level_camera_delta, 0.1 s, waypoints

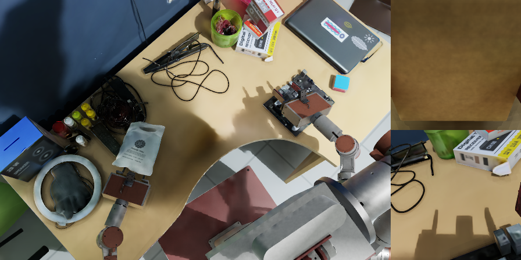R 336 1255 530, -52 34 78, 85 31 43, 84. L -199 1358 279, 30 23 93, 95 0 -30, 65. Camera 1406, 1 96 29, 100 -1 0

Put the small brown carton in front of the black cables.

R500500500 L499507500500500500496
